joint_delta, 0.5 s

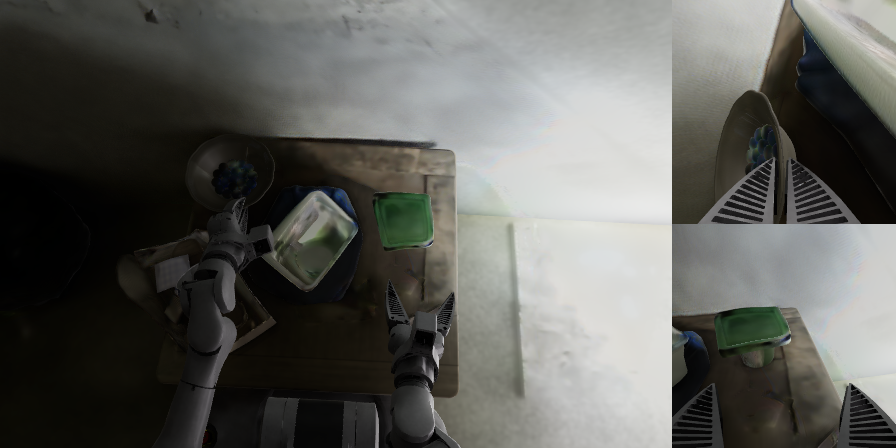R joints -88 -20 -16 -143 25 -32 -41, 446 -194 90, 87 -11 -47, -15 -99 -3, 119. L joints 54 6 11 -111 78 24 -47, 639 202 66, 82 0 -57, -55 -26 -79, 9. Camera 39 -41 1318, 41 2 -91, 5 -100 0

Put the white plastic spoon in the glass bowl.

R478652438513399470408501 L496505503452521512452491
